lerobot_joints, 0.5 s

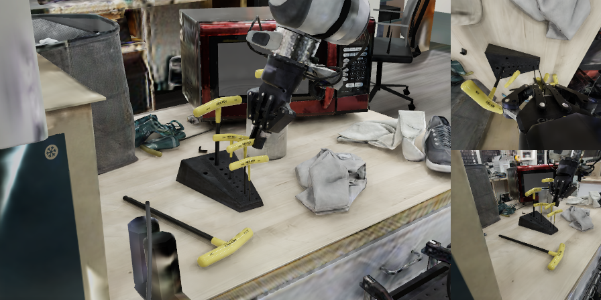R joints 15 -10 -5 -144 31 138 -97, 460 148 134, 8 37 -93, -99 12 -3, 13. Camera -276 772 533, 74 -55 -40, -60 -80 0
{"j1.pos": 15.4, "j2.pos": -9.7, "j3.pos": -4.8, "j4.pos": -143.7, "j5.pos": 31.0, "j6.pos": 138.0, "j7.pos": -96.6, "grip.pos": 15}

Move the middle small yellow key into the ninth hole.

{"j1.pos": 15.4, "j2.pos": -8.6, "j3.pos": -4.8, "j4.pos": -143.7, "j5.pos": 31.2, "j6.pos": 138.6, "j7.pos": -97.2, "grip.pos": 0}
